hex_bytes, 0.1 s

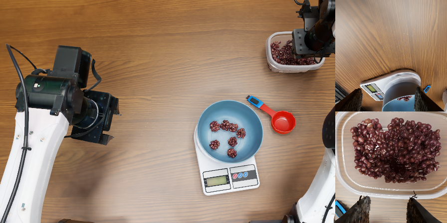R 349 788 435, 1 99 15, 100 -1 5, 31. L -133 703 212, 29 95 9, 21 -15 97, 48. Camera 912, -1 95 33, 100 1 0

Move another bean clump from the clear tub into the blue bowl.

82E82E80C7F980A81FA46800800800800800800758
